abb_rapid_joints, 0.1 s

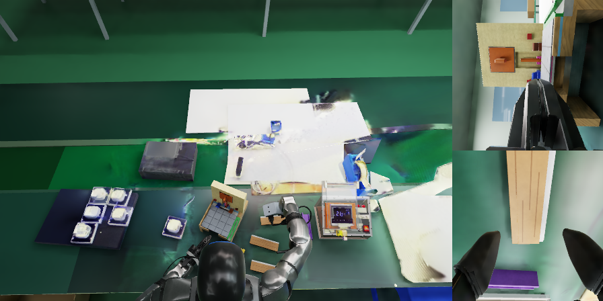R joints -72 -52 76 49 1 -2 67, 331 -251 38, 1 1 -100, 100 8 1, 61. L joints 2 45 -39 -7 64 0 31, 226 69 86, 77 -64 0, 0 0 -100, 0. Camera -97 -6 1178, 57 0 -82, -1 -100 -1
T_ROB_R: MoveAbsJ [-72.1,-51.6,76.3,48.7,1.1,-1.6,66.6], vmax, fine, tool0;
T_ROB_R: g_MoveTo 61.1;
T_ROB_L: MoveAbsJ [1.5,45.4,-38.7,-7.5,64.1,0.2,30.6], vmax, fine, tool0;
T_ROB_L: g_MoveTo 0.0;

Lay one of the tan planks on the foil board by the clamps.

T_ROB_R: MoveAbsJ [-70.7,-49.3,76.4,53.1,0.6,-3.9,64.9], vmax, fine, tool0;
T_ROB_R: g_MoveTo 61.9;
